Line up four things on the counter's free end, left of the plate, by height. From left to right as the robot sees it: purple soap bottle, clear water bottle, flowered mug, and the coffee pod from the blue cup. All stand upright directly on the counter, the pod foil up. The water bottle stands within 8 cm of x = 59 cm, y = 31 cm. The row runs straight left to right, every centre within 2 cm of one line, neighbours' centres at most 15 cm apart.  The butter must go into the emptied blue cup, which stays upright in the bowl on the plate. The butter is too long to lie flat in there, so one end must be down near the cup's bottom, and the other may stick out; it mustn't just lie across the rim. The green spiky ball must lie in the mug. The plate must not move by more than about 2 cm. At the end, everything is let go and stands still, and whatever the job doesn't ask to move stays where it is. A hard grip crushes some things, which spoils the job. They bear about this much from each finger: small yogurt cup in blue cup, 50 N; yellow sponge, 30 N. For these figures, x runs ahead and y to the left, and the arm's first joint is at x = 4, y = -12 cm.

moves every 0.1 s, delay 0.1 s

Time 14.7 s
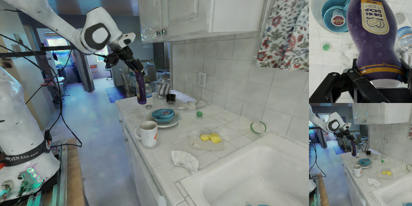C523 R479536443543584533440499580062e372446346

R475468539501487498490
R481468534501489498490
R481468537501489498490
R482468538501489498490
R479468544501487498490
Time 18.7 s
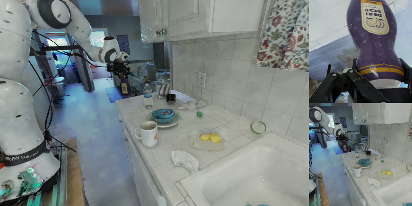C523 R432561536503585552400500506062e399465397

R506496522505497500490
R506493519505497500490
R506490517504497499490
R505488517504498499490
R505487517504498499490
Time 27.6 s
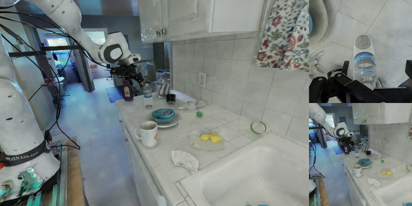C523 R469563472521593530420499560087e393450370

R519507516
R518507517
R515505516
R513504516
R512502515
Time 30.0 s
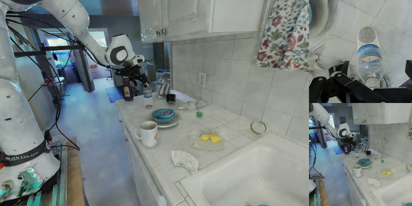C523 R475565477523592530420500561087e398453375

R498501497
R498501498
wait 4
R506508509
R513515517
R519522524
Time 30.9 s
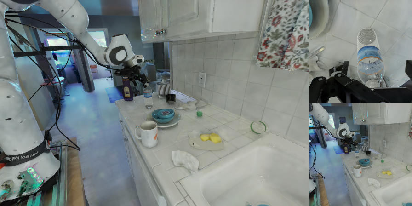C523 R474566476523593530420500560087e398453376

R523526530
R525526532
R523522529
R521519527
R519516524
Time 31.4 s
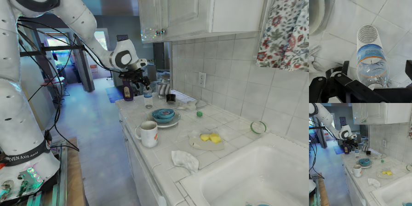C523 R479573482522593529420500560087e403457381

R517513522
R516512520
R515512518
R514512518
R514512517
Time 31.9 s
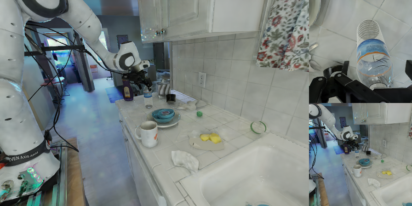C523 R481575486522593530420500560087e407460385

R513511516
R511509514
R510508512
R509506511
R508506510
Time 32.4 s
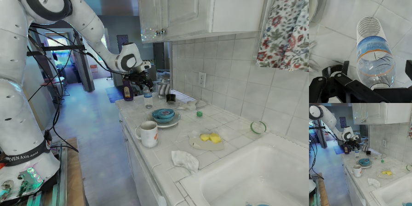C523 R483577488522593530420500560087e408462386

R508506509
R507506509
R506506508
R505505506
R503502504
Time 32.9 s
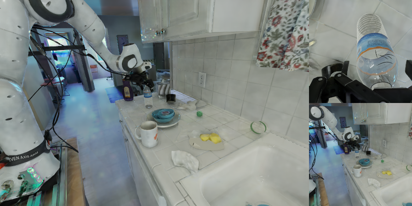C523 R484578490523593530420500560087e409463388

R502500501
hold
R499498498
R498498498
R498499498
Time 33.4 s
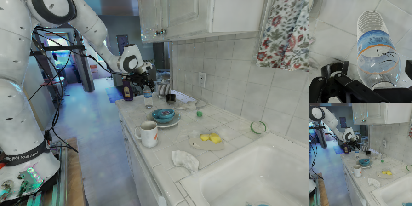C523 R485578491523592530420500560087e410464389

R498499498
R498499498
R498499498
R498499498
R498499498
R498499498
R498499498
R498499498
R498499498
R498499498
R498500498
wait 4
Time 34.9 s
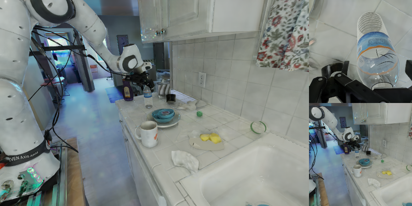C523 R485578490523593530420500560087e409464388

hold
R501500501500501500460
R501500501500501500460
R501500501500501500460
R501500501500500500460
R501500501500500500460
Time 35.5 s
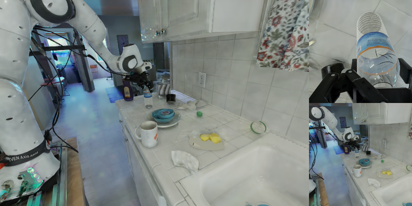C523 R484578490523593530421500561057e409464388

R501500500500500500460
R501501500499500500460
R501501500499500500460
hold
hold
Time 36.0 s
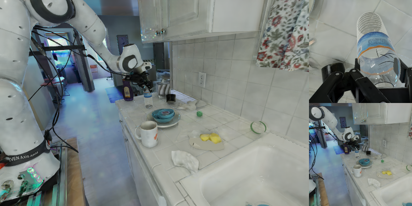C523 R484578490523593530421500561056e409463388

hold
hold
hold
hold
hold
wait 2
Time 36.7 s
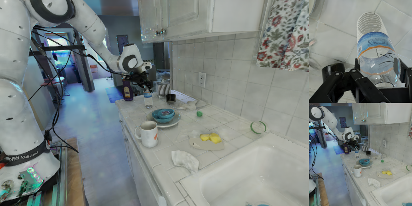C523 R484578490523593529421501561056e409463389

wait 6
R501492501
R500483501
R500470501
R499459500
R489450505501499500490
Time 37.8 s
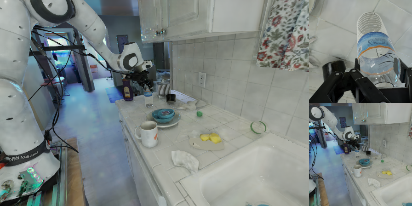C523 R486574491523593529421501561056e408463388

R478446509
R466455516501497501490
R459465521500497501490
R456474524500497501490
R468484517
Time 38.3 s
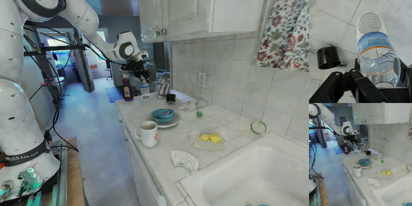C523 R477559498522593530419500559056e403459386

R469490517500498500490
R469493518500497500490
R464494522500497500490
R470495518
R469499520501497501490
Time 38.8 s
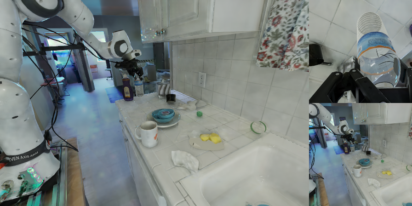C523 R465557506522593530417501556056e400459387

R468504522501497501490
R465508526500497500490
R472507522
R473513523501498500490
R474518522501497501490
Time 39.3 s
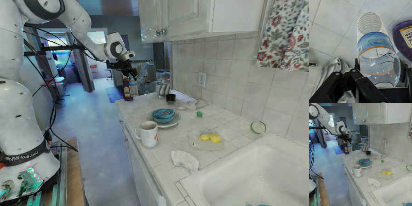C523 R453560513521593530416501554056e398460391

R476519521
R481524519502498500490
R486524516503498500490
R491523513503498500490
R496516510
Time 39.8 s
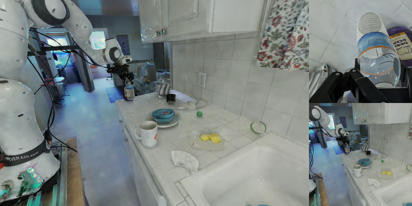C523 R446569518519593530414501552056e398464395

R498513507
R499509506
R499508505
R499507505
R500507504
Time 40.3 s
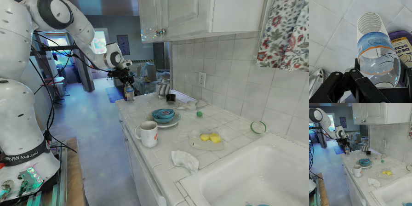C523 R445575519519593530414501551056e399466398

R500507504
R500507503
R500505503
R500502503
R499499503
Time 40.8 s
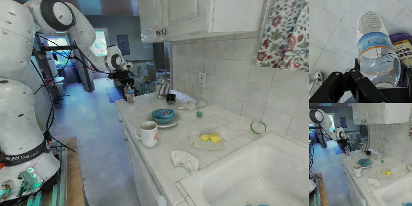C523 R446578519519593530414500551056e400467399

R499499502
R499499502
hold
hold
hold
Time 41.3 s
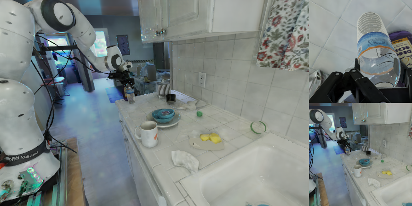C523 R446578520519593532414500551056e400467400

R499499498
R499500498
R499499498
R499499498
R499499497
R499499497
R499499497
R499499498
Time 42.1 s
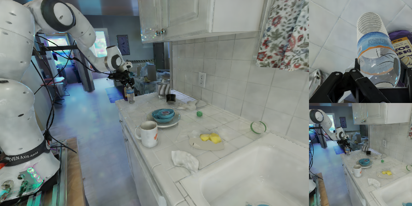C523 R445578520519593533414500551056e400467400

R499499498
hold
hold
hold
hold
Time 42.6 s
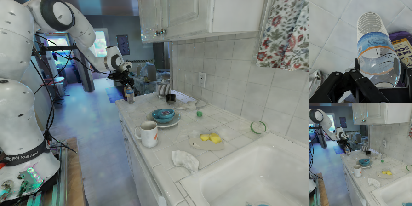C523 R445578519519593533414500551056e400467399

hold
R501499501500500500514
R501500500500500500514
R500500500500500500514
R500500500499500500509
hold
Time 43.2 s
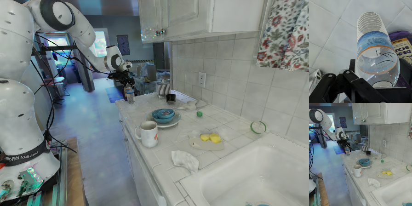C523 R445577520519593533414500551070e400467399

hold
hold
hold
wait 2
R501500502
R497494495
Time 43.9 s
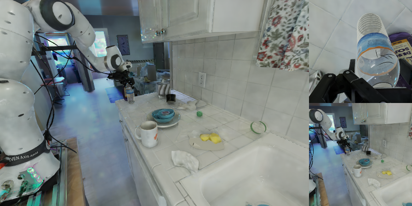C523 R445578519519593532414500551070e399466398

R493488489
R487480478
R481474467
R485473456500502501500
R491475448499504502500
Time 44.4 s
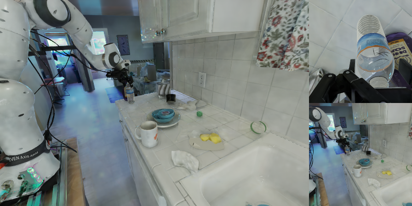C523 R443572515519593532414500551070e397462394

R497480449499504502500
R507486449499505503500
R514491450499506504500
R519495450499506504500
R514497463499504504500
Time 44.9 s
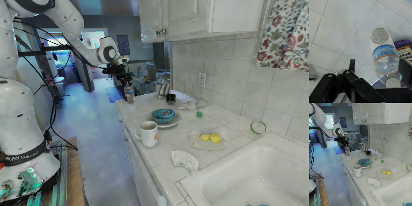C523 R447565498521594528418501557070e394455383

R516498465499503504500
R518498466499503504500
R523498463499504505500
R518498471499503504500
R519498470499504504500
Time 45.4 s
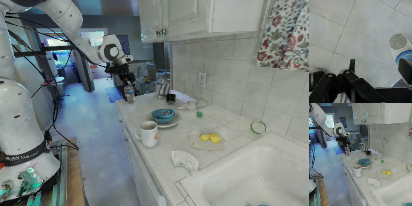C523 R456565486520595524422501563070e393453377

R520498470499504504500
R524498467499505505500
R519499474500503504500
R521499473500503504500
R522499472500504504500
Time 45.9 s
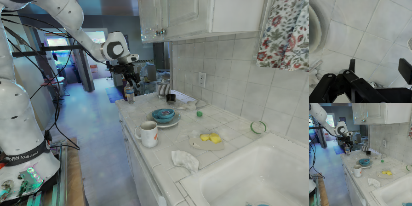C523 R466564475519596519427501569070e394452374

R526499469500505505500
R520499476500504504500
R522499476500504504500
R523500477500504504500
R528500474500505504500
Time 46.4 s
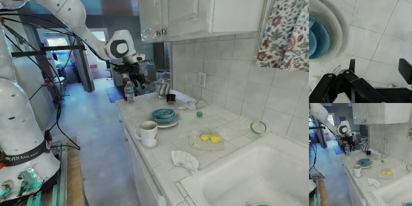C523 R475564464518597515433501574070e396451372

R523500482501503504500
R526500482501503504500
R528502481500504504500
R533503478500505504500
R527504485500503504500
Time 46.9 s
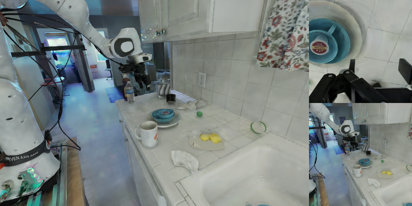C523 R485563453516598511439501579070e398451370

R529508485501503504500
R531510485501503504500
R536512481500504504500
R529510487500503504500
R531513487501503504500
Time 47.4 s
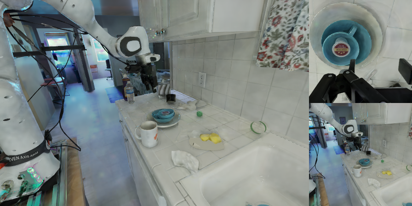C523 R496565443514599507445502583070e401453371

R532516487501503504500
R533518486501503504500
R529517489501502503500
R525520494502501503500
R519522500502501503500
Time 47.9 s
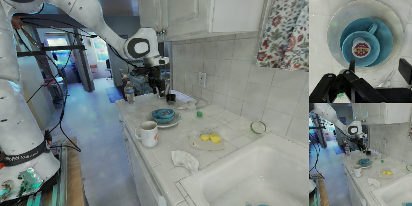C523 R505569435512599504450503586070e406455372

R516522503502500503500
R514521504502500502500
R514519504503500502500
R513516505503500501500
R513514505503499501500
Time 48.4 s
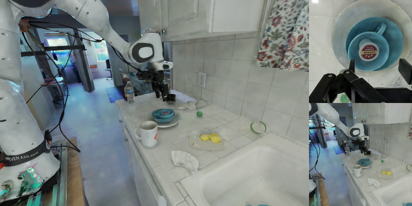C523 R508575433510600502452503587070e410458375

R513513505503499500500
R512514506504499500500
R512513506504499500500
R511511507504499500500
R510509507504499500500
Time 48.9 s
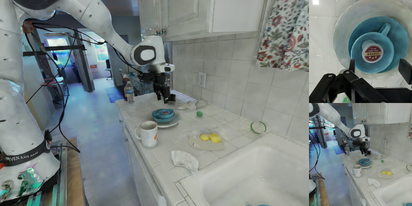C523 R509578432509600501452503588070e412459376

R509507508504499500500
R509506509504499500500
R508506509504499500500
R508506508504499500500
R507506507504499500500
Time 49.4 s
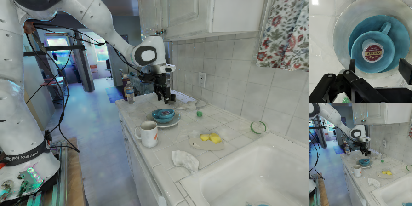C523 R510578433509600503452502588070e413459376

R505505505
R503503504
R500500503
R499499502
R498498501
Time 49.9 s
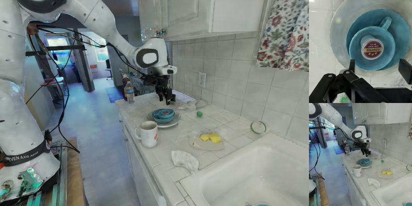C523 R512580434509599505451500587070e415461377

R498498499
R499499498
R499499498
R498499498
R498499499
R498499499
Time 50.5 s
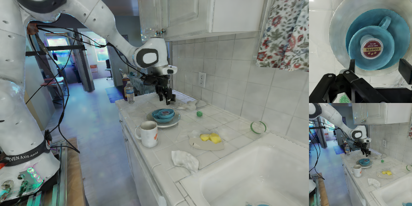C523 R512579434509599505452500587070e415461377

R498499499
R498499499
R498499499
R498499499
R498499499
R498499499
R498500499
R498500499
R498500499
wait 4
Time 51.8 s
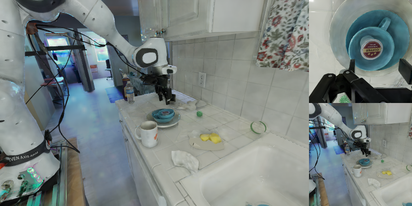C523 R511579434509599505452500587070e414460377

hold
R501512502496500499489
R501524503493500499489
R503535504492500499491
R506540504491500499500
R511539503492501498500
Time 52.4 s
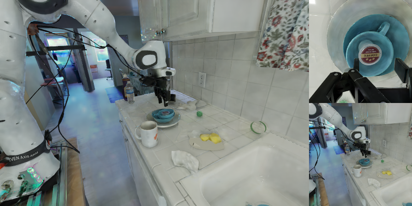C523 R508585434507600502451502587059e416462379

R515532502493501497500
R517526501494501497500
R517521501495501497500
R517517501496501497500
R516515501497501497500
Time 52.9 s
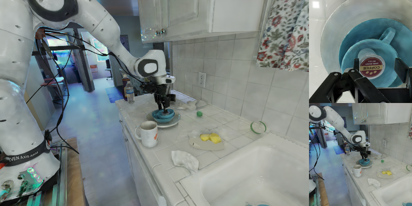C523 R509594435507600498451505587059e419466383

R515515501497501497500
R515515500497501497500
R514515500497501497500
R514514501497501497500
R513512501497501497500
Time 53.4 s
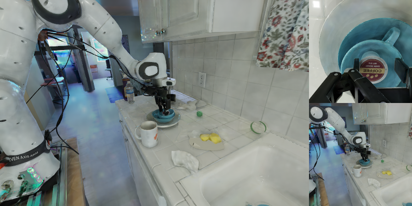C523 R510597434507600498451505587059e420467384

R512512501497500497500
R512512501497500497500
R512511501497500497500
R512511501497500498500
R511511501497500498500
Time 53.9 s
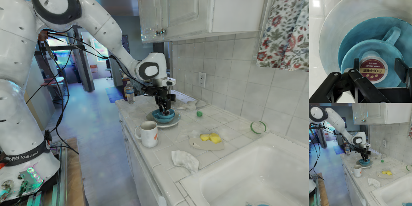C523 R510597434508600498451506587059e421468384

R510511501497501498500
R507510502
R504508502
R503504502
R504499501
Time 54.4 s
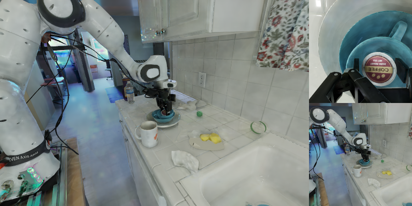C523 R512601435509600496452508587059e422470386

R504495499
R502495498
R500496498
R498498498
R497498499
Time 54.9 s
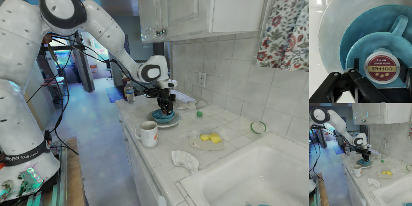C523 R513600435510599495452509587059e422471386

R497498499
R497498499
R497498499
R497498499
R497498499
R497498499
R497499499
R498500499
R498500499
R498501499
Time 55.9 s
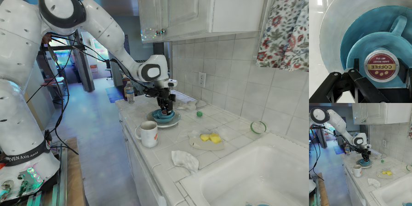C523 R513600435510599495452509587059e422470386

R498501499
hold
hold
hold
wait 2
R501500501501499500460
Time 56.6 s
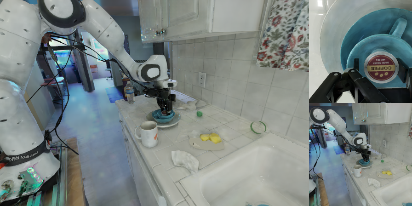C523 R513600434509599495452509587059e422470386

R501500501501499500460
R501500501501499500460
R501500501500499500460
R501501500500499500460
R501501500500500500460
